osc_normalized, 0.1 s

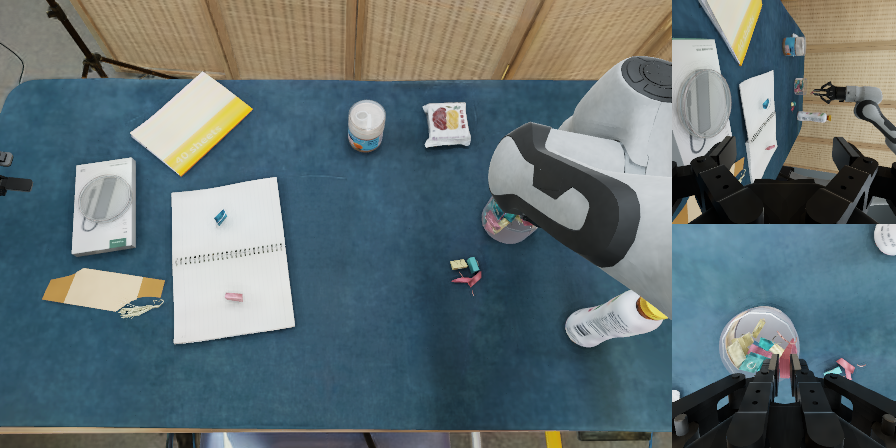R 561 -307 126, 0 0 -100, -99 15 0, 10. L 551 536 158, 7 -96 -26, 2 -26 97, 85. Camera 234 -14 824, 37 3 -93, 7 -100 -1

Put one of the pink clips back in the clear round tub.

[0.009, -0.008, -0.012, 0.001, -0.006, -0.012, 1.00, 0.000, 0.000, 0.000, 0.000, 0.000, 0.000, -1.00]
